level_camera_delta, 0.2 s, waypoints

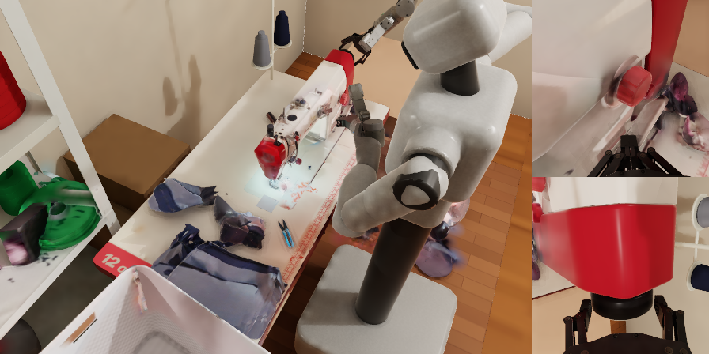R 291 880 1338, -59 80 13, -71 -59 39, 72. L 264 1014 1158, -19 48 86, 97 -1 23, 0. Camera 1080, 0 75 66, 100 1 0

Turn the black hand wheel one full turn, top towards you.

R500503500500500500485 L498510496497501501500
